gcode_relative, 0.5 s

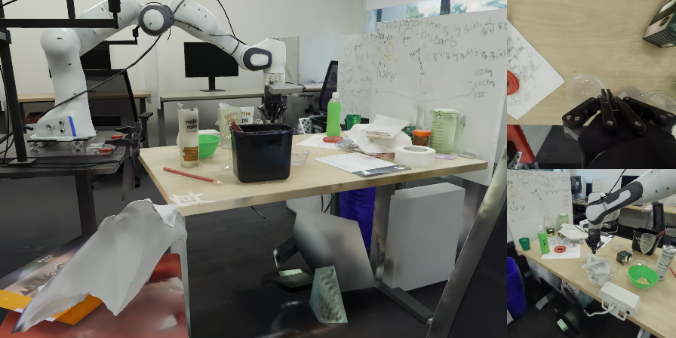R 763 61 95, -3 3 -100, -95 -32 2, 7. Camera 451 -1581 382, 14 95 -27, 99 -14 0

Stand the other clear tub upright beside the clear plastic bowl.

G91 G1 X-0.3 Y0.0 Z-13.9 A0.0 B0.0 C0.0 S6.2
